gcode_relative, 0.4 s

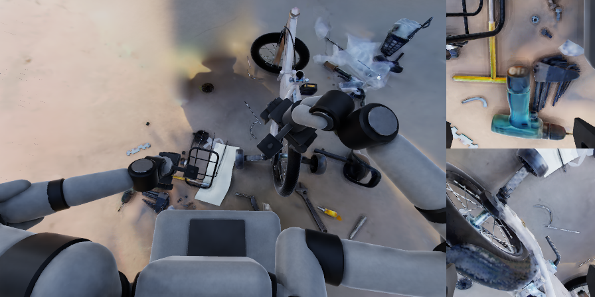R 356 -182 475, 20 10 -97, 68 71 21, 89. L 306 171 258, 5 7 -100, -99 16 -4, 80. Camera 89 -34 933, 43 1 -90, 0 -100 -1

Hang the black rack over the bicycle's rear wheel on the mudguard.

T1 G91 G1 X4.0 Y-19.3 Z-2.0 A11.4 B8.8 C-4.9 S89.2
T2 G91 G1 X5.6 Y-14.2 Z-14.7 A7.1 B-4.6 C-14.2 S79.7
